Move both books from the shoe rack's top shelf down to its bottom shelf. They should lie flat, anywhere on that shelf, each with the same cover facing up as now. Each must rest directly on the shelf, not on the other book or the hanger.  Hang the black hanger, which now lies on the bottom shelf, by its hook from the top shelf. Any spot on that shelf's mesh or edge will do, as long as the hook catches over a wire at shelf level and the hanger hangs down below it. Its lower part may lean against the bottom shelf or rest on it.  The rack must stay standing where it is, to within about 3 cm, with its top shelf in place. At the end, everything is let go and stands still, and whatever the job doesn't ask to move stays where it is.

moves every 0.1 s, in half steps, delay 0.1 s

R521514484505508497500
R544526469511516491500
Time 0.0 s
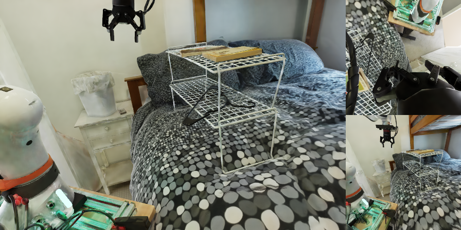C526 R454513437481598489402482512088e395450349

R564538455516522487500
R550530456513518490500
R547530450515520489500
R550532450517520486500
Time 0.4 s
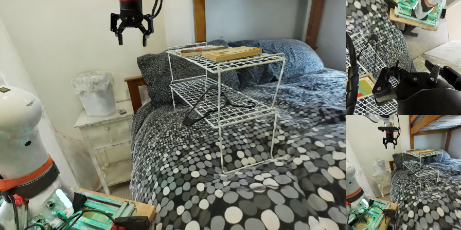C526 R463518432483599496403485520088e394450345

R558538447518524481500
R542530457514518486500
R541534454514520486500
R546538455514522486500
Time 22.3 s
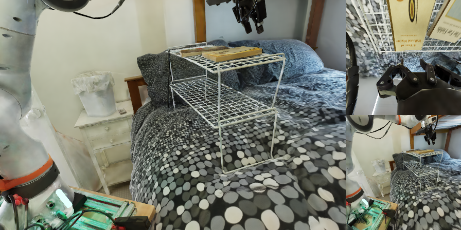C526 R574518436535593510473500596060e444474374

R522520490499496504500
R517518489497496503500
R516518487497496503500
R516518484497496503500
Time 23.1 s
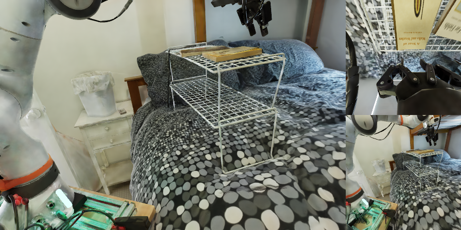C526 R577521435534594510471500596060e447477375

hold
R496496499
R496498499
R496500499
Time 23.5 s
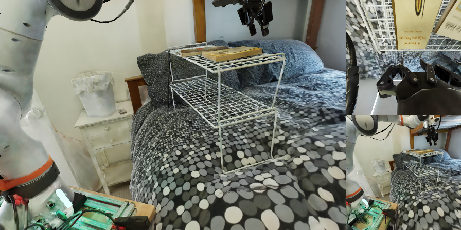C526 R577521435534594510471500596060e448478375

R496500499
R496500499
R496500499
R496500499
R496500499
R497500497
R497500497
R497500497
R497500497
R497500497
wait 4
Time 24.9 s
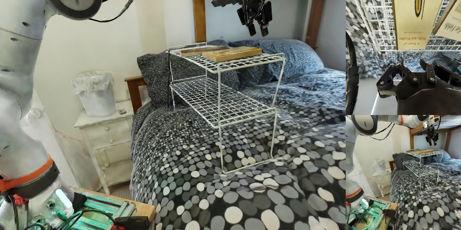C526 R577521435534594510471500596060e448477374

hold
hold
R501522498
R501544498
R503564497
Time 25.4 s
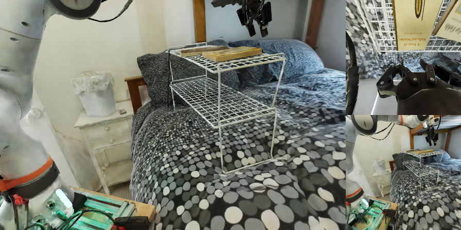C526 R576523434533594509471501596060e447477374

R504572498
R484556492499498504500
R465532486495494509500
R446508481494490513500
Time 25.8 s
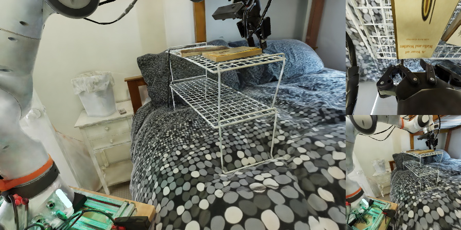C526 R575534433530595508470501595060e447476373

R433494478493484518500
R424492473492482519500
R422494471490482521500
R422498471490482521500
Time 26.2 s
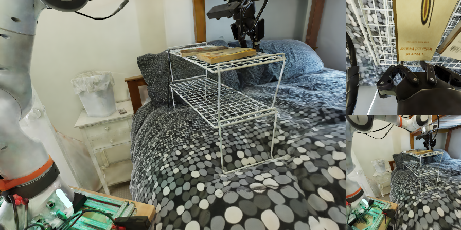C526 R565533430521598507464502593060e444472371

R422500471492482522500
R424502473492480522500
R425502471493480520500
R449500480496486515500
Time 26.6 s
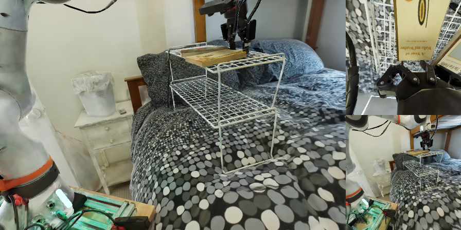C526 R554533426509600503455501590060e440469369

R471500488498492509500
R493460499499496504500
R508422506
R520416535502508494500
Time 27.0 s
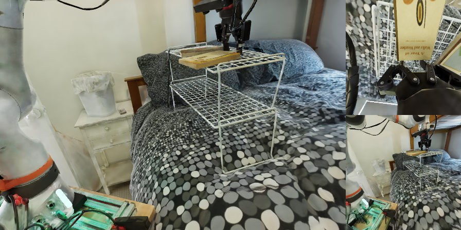C526 R550530424505600502453501588060e438467369

R530426564506518487500
R536458591505528481500
R538486605505536478500
R543500588504532480500
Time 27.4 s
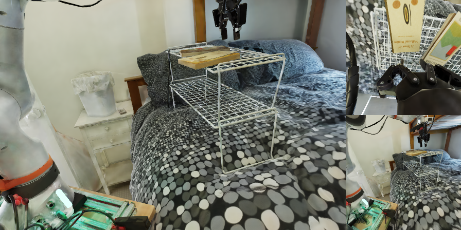C526 R550520433511599504462501592060e438468372

R549504585504532480500
R554502576504532480500
R555498572505532478500
R547498555503524481500e518534544
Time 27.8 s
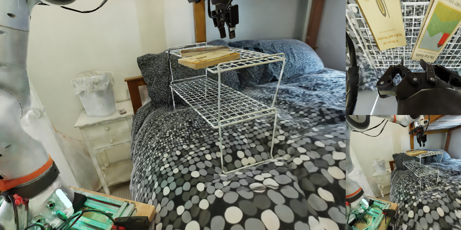C526 R552521444519598504475501597060e439470376

R544498550503520484500
R542498543503518484500
R541496545503518484500
R538498542502516486500
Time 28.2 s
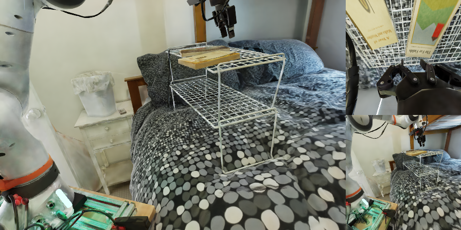C526 R553520450523597503483501598060e439472380

R538498539502514486500
R537498536500514487500
R537500534500512487500
R537500534500512487500
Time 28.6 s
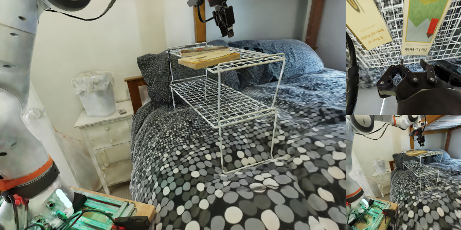C526 R554520453526596503488501599060e439473382

R534500531502512488500
R532500527502510488500
R532498521501506490500
R531498516499506492500
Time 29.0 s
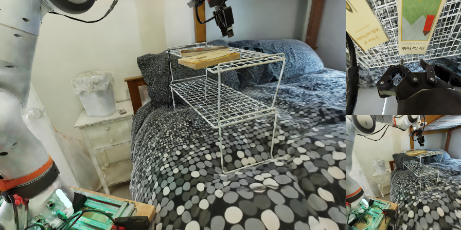C526 R555520455528596503491500600060e440474383

R530498514499504492500
R528500513499504492500
R525502513499504492500
R524500515501504493500
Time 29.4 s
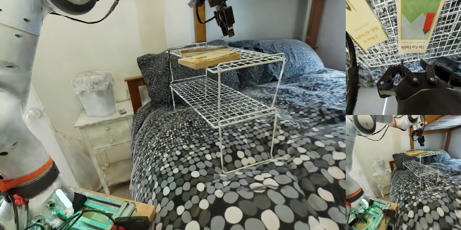C526 R556520456529596502491501600060e441475384

R518498513500502494500
R513494506
R507492501
R501494498
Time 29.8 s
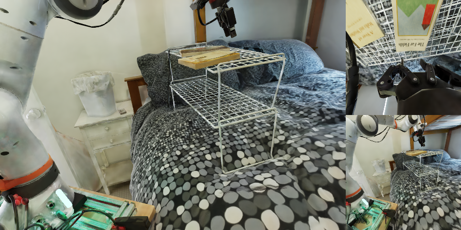C526 R559521458532595501492501600060e442477386

R498496496
R495498496
R494502498
R493502496
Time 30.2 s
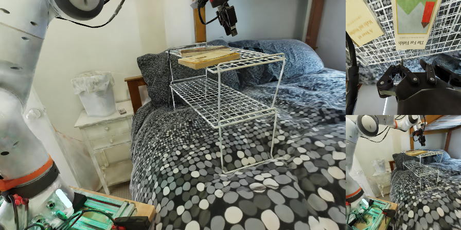C526 R559520457532595502493501600060e442477386

R493502496
R493502496
R494502498
R494502498
R496500499
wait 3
R497518500
R497538500
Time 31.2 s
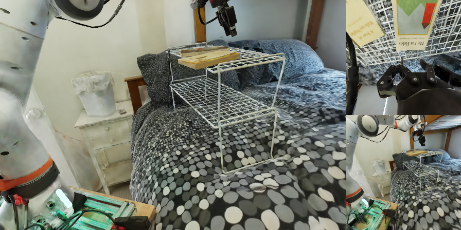C526 R559520457531595501493501600060e442477386

R497556500503500500500
R500562500
R490552497504498501500
R477538494503496505500
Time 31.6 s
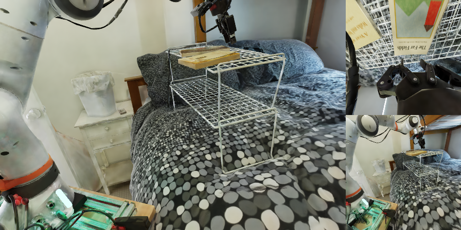C526 R558530458530595501491502600060e442477385

R462516492504494508500
R453502494504490508500
R451494496505488509500
R460496495504490508500
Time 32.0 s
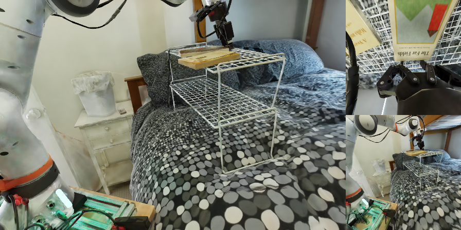C526 R554532457527596501489502599060e440475384

R465498495504490508500
R468502494504492508500
R468504494502492510500
R465504495502490510500
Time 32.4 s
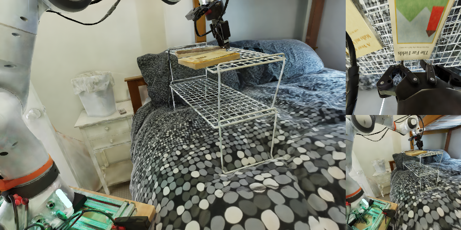C526 R551531457525597502487502599060e438472383

R465504495502490510500
R464504493504490511500
R468502494502492510500
R475502495504494508500
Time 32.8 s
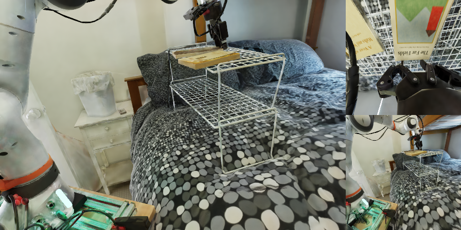C526 R548532457522597502484501599060e437471382

R481502495502496507500
R485502496503496505500
R487502497503496505500
R487502497503496505500
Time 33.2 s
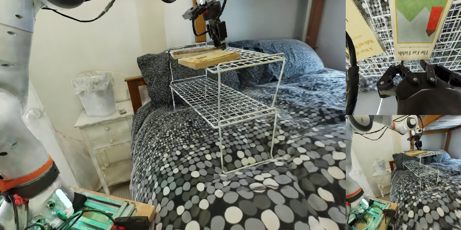C526 R547532457521598502483501599060e437471381

R490502497
R493500496
R496500499
hold
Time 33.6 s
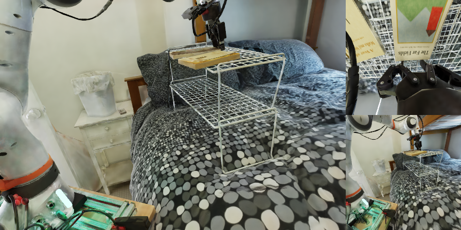C526 R545532456519598504482500598060e437470381

hold
hold
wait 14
R510460503
R517418504500502497500
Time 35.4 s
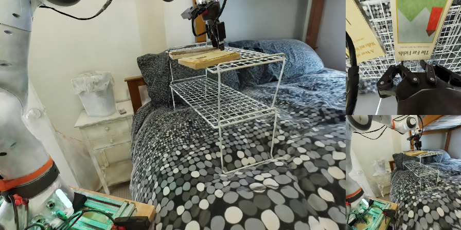C526 R545531456519598504482500598060e436470380

R496414502489494491500
R473426501479486482500
R447456498469480474500
R425474490462478471500
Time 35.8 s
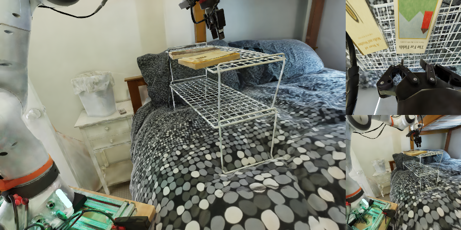C526 R544520458526597500477506597060e433468381

R413482479459476468500
R409484471461476465500
R407484464463476464500
R406484463464478462500
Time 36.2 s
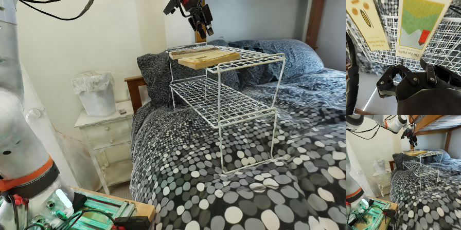C526 R532518458540590486466529590060e422461379

R406484463464478462500
R406484466464478462500
R408484467466476463500
R411482470467476462500
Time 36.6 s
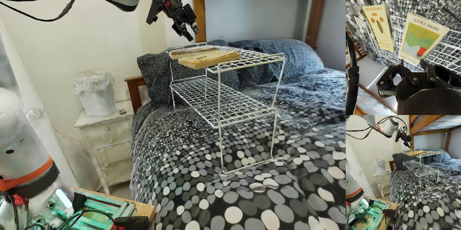C526 R519516456557579476462551577060e410455375

R412480471467474462500
R413478474468474460500
R415478473468474460500
R417478475468474460500
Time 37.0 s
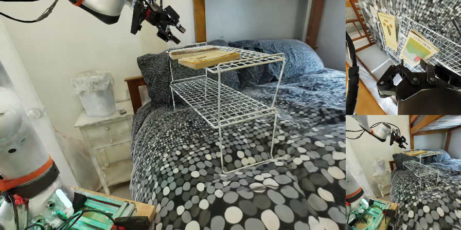C526 R506515455572564473462570561060e400452369

R424482473467476462500
R431486473467476462500
R440492475467476462500
R447498479468476460500
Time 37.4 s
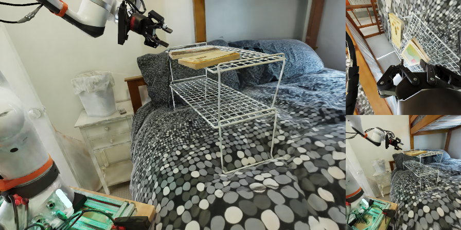C526 R495515453585546474467585542060e392451365

R459510481468476460500
R468518486468474460500
R482528490468474460500
R492534494468474460500
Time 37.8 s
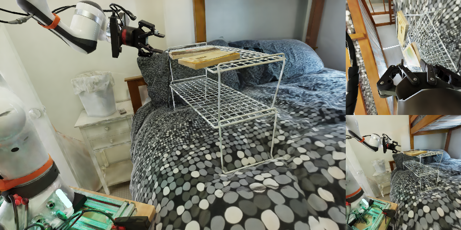C526 R490520451594527479478595521060e389450364

R503534497470474461500
R510534503470472461500
R532530506479480472500
R543524508490486481500
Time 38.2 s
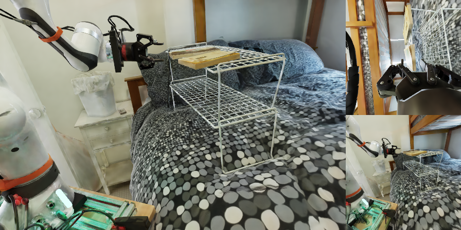C526 R490527449599508489492600501060e390451365

R546512510499494489500
R546500510504496493500
R545492512505498494500
R541488516505496494500
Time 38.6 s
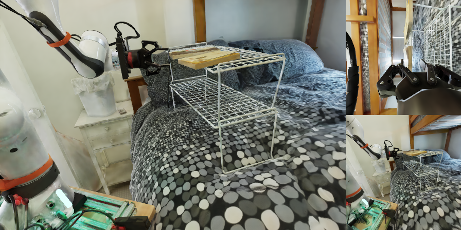C526 R496530448599505490495600498060e394451368

R539488519507496495500
R536490520507496495500
R533492520507496498500
R533494520507496498500
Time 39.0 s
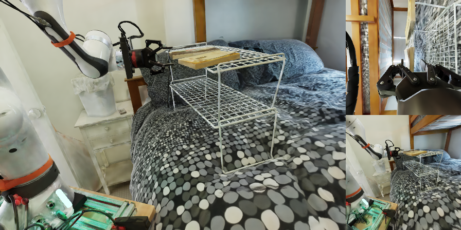C526 R500529447599503490497600498060e395451369

R533494520507496498500
R529494522507496498500
R523496522507494498500
R518494523507494498500
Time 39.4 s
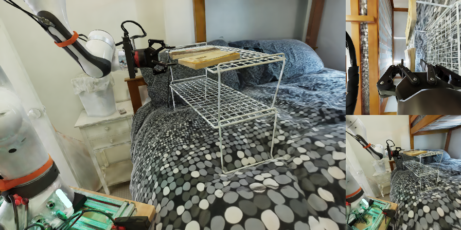C526 R502529447599503490497600498060e396452369

R515494523508494499500
R513494522508496499500
R513492522507496498500
R511494517506496500500
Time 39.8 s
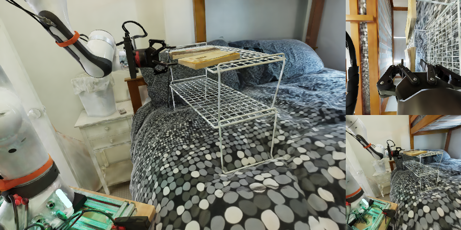C526 R503529448600503491497600499060e397452369

R509498511
R506500505
hold
hold
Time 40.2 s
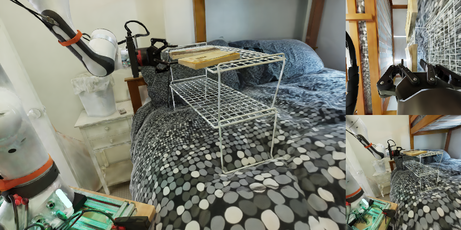C526 R504528450600503492497600501060e398452370

hold
hold
R497500500498500499460
R497500500498500499460
R497500500498500499460
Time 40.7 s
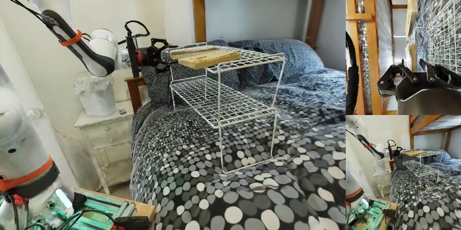C526 R504528450600503492497600501048e398452370

R496500499498500499460
R496500499500500500462
R497498497500500500471
R497498497500500500480
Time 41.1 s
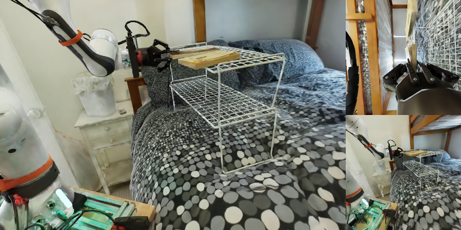C526 R504529450600503492497600501020e397452370

R497498497500500500481
R497498497500500500481
R497498497
R497498497
R497498497
R497498497
R487478494
R475458489
R448458478497498497490
R425462465495496496490
R409470455494496495490
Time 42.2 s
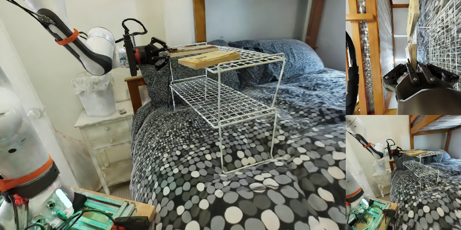C526 R500525450600502494498600501019e393451367

R403478447494496495490
R404478443494496495490
R404478440492496494490
R430478452495498493490
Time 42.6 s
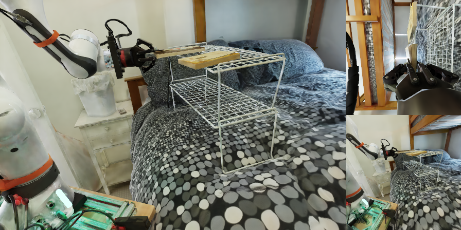C526 R486525444600501498499600499019e384450359

R430478452495498493490
R428480452495498493490
R417482449495496493490
R417496443495498493490
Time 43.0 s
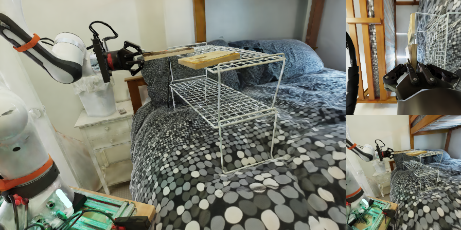C526 R475525439600499501501600498019e375451351

R422508437495498493490
R443506447495500493490
R467524449500506497490
R486542452503512500490
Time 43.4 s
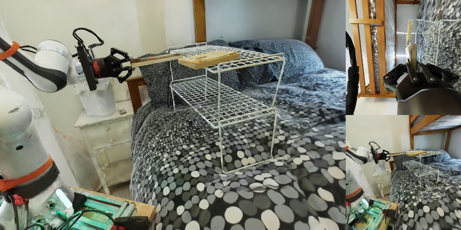C526 R465530432600498503502600495019e370453345

R496550458505514504490
R505564463506514505490
R514574468508514506490
R520584467508516506490e567484585
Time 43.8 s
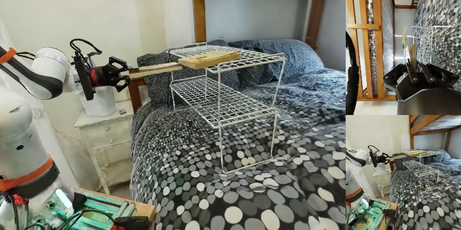C526 R465539426600501499499600497019e372452347

R518566476506514505490e560488574
R524568478505514507490
R531568479505516507490
R538570477506516505490
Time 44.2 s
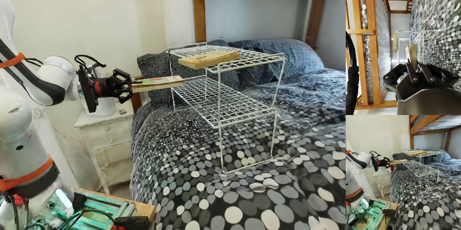C526 R467550421600506493494600500019e379451356

R555568478505510504490
R570564478503506500490
R575556479
R583546478501500496490
